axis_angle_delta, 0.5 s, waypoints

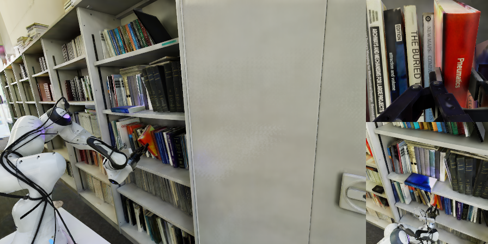R 715 169 183, 93 9 36, 0 -97 26, 34. Camera -131 -813 611, 79 58 -21, 58 -81 -8

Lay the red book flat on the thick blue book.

position: -5.7 0.7 0.8; rotation: 0.02 0.97 -0.24 23.1; gripper: 0.0
